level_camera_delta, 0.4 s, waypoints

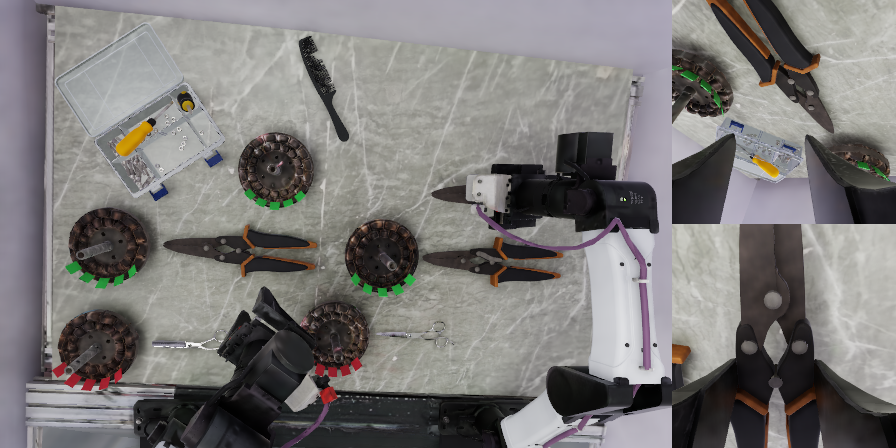R 368 734 -27, -34 94 1, 0 -1 100, 54. L -73 633 -201, 13 97 22, -62 25 -74, 52. Camera 804, 8 99 -11, 100 -8 0

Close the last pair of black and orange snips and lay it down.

R318499523505511502460 L500500500500500500499
